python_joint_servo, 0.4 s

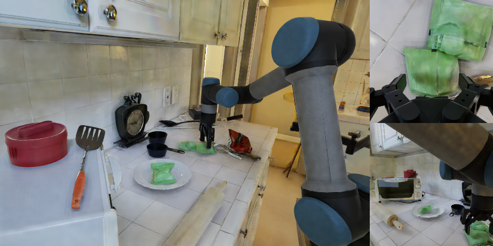R joints -245 -66 97 -121 -90 -79, 378 -493 36, 0 -1 -100, 24 -97 0, 85. Camera 496 523 461, -2 -95 -31, -100 0 6
arm.servo_j([-4.274, -1.156, 1.698, -2.116, -1.572, -1.375])
arm.gripper.move(0.085)

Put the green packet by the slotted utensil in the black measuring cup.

arm.servo_j([-4.271, -1.139, 1.705, -2.133, -1.571, -1.376])
